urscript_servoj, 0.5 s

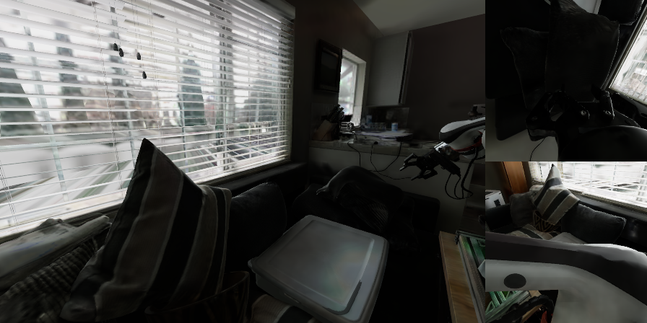R joints -136 67 65 -109 -26 149 7, 255 -629 542, 68 -3 -73, 72 19 67, 66. Camera 218 712 858, 66 -72 -22, -74 -67 -2
servoj([-2.3809, 1.1623, 1.1285, -1.8952, -0.4451, 2.5965, 0.1212])
rq_move(61)

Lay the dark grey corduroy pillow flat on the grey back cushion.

servoj([-2.4075, 0.9596, 1.1375, -1.9445, -0.4529, 2.5207, 0.2068])
rq_move(62)
